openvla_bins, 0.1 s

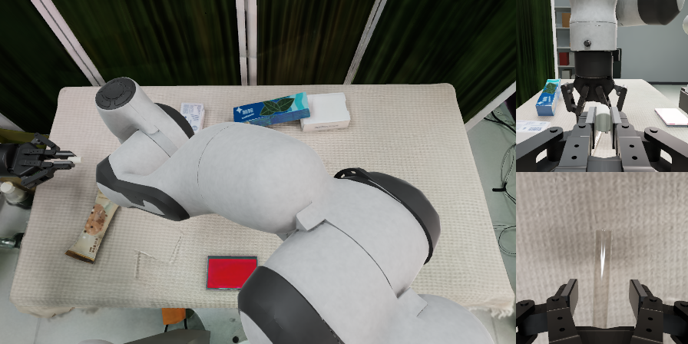R -233 -6 856, 0 37 93, -17 91 -37, 47. L -429 -26 759, 100 0 0, 0 93 -37, 13. Camera 859, 1 -37 -93

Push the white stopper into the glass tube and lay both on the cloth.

128 128 129 128 128 129 141 128 128 128 128 128 128 8
